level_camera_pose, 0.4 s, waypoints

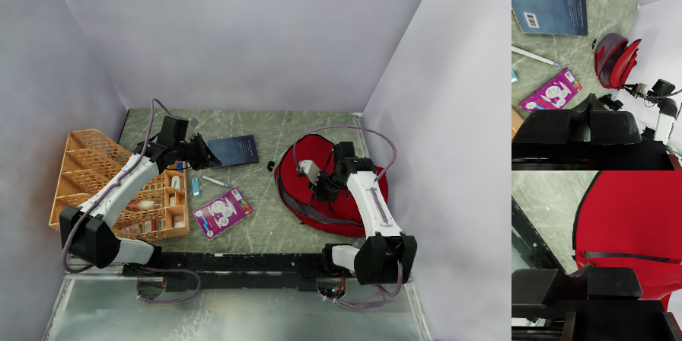R 245 821 393, -39 91 16, 38 0 93, 1. L -105 736 478, 61 66 45, 69 -71 11, 0. Camera 960, 3 85 52, 100 -3 0
R561705348461591516538500593001 L474684369561566545569429511000

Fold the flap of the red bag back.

R560704348457589516536500593000 L474684369561566545569428511000
